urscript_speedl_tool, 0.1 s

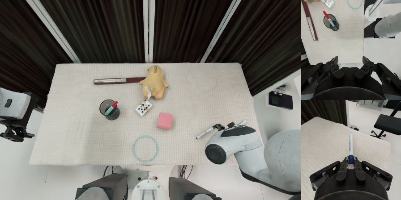R 406 795 127, 55 76 34, 52 0 -86, 15. L -395 545 122, 0 100 -4, -5 -4 -100, 85. Camera 848, 1 93 36, 100 -2 0

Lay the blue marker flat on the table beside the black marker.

speedl(in_tool([-0.014, 0.000, 0.019, -0.02, -0.01, -0.04]), a=5) # right
rq_move(255) # right
speedl(in_tool([0.000, 0.000, 0.000, 0.00, 0.00, 0.00]), a=5) # left
rq_move(0) # left
